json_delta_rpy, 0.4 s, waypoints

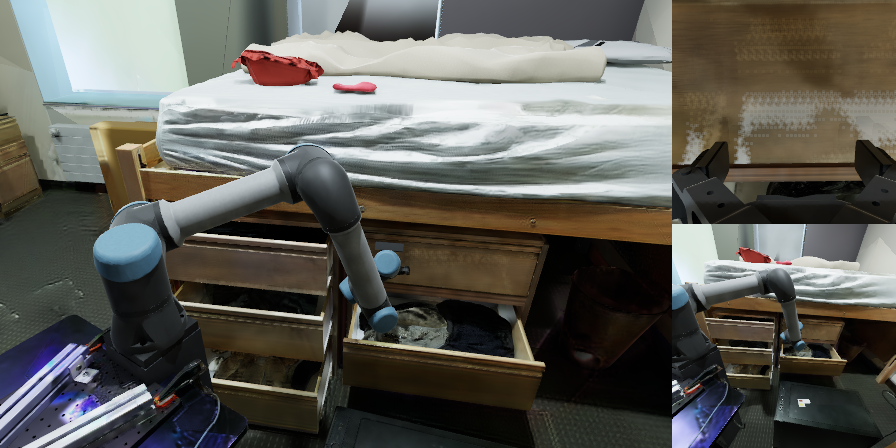R 752 -228 606, 73 28 -63, 37 -93 1, 85. Camera -354 -686 1432, 75 46 -48, 52 -85 0

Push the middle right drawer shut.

{"arm": {"position": {"x": -173.8, "y": -84.6, "z": -71.0}, "rotation": {"roll": -3.9, "pitch": 7.5, "yaw": -0.9}}}
